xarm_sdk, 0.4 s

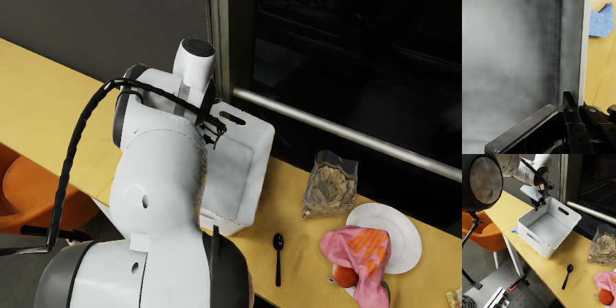R 673 374 228, -4 29 -96, -13 95 29, 5. Camera 231 -3 918, 53 24 -81, 41 -91 -1
arm.set_servo_cartesian([672.9, 373.6, 228.0, 163.0, 0.1, -172.5])
arm.set_gripper_position(47)

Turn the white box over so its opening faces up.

arm.set_servo_cartesian([683.9, 400.7, 180.6, 175.7, 1.9, -174.9])
arm.set_gripper_position(2)
